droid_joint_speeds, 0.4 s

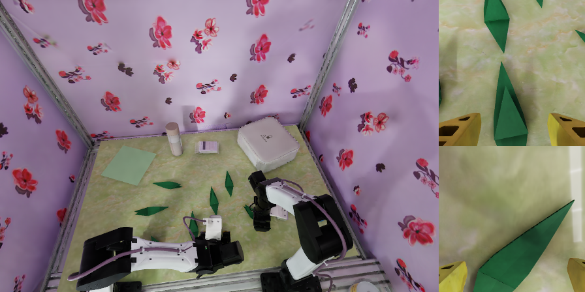R joints 15 91 47 -46 1 115, 237 -242 19, 0 -1 -100, -99 14 0, 76. L joints -81 108 63 -25 -42 -71, 169 -62 61, 69 -16 -70, -10 -99 13, 50. Camera -104 -51 902, 64 -4 -77, -6 -100 0

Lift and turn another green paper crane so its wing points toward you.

[0.01, -0.01, -0.01, 0.01, 0.02, 0.01, 0.17, 0.74, -0.14, -0.04, -0.13, 1.56, 0.28, 0.46]
